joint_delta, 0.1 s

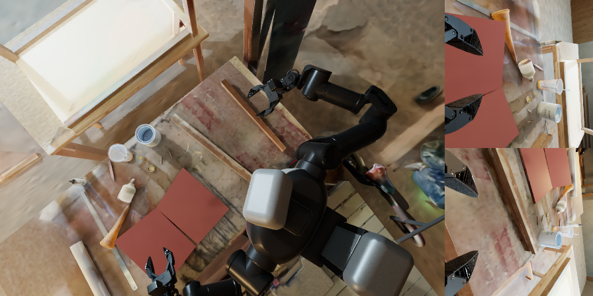R joints 63 -54 -51 -124 -37 16 54, 310 -357 217, 44 63 -64, 82 -57 0, 92. L joints 21 12 54 -128 -12 41 -81, 321 470 202, 73 -32 -60, -41 -91 -3, 71. Camera 241 13 1335, 7 -11 -99, -85 -53 0

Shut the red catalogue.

R500500500500500500500501 L573475572571552382492464
